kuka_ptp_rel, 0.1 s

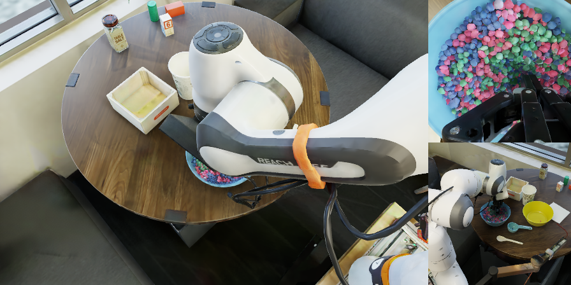R joints -20 -4 35 -131 2 128 93, 492 132 50, 0 0 -100, 98 18 0, 3. Camera 264 332 666, 35 -30 -89, -64 -77 0

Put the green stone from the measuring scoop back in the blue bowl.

PTP_REL {A1 0.18, A2 0.01, A3 -0.22, A4 0.05, A5 -0.03, A6 -0.06, A7 -0.01}
GRIP(0.4)
